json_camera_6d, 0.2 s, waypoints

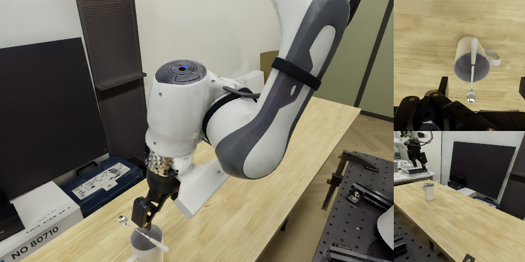R -78 182 567, -16 78 61, -58 43 -70, 84. Camera 707, 0 -85 -52
{"arm": {"position": [-0.078, 0.182, 0.567], "rotation": [0.799, 0.467, -0.379, -0.579, 0.426, -0.695], "gripper": 0.084}}

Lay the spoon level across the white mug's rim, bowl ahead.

{"done": true}
